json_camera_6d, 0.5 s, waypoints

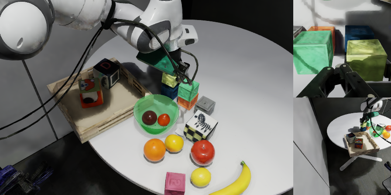R 94 -82 973, 14 56 82, -79 -44 43, 51. Camera 746, 0 -69 -73
{"arm": {"position": [0.094, -0.082, 0.973], "rotation": [-0.601, 0.704, -0.378, -0.787, -0.441, 0.431], "gripper": 0.051}}

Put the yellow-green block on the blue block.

{"arm": {"position": [0.093, -0.076, 0.974], "rotation": [-0.615, 0.695, -0.373, -0.778, -0.455, 0.434], "gripper": 0.012}}
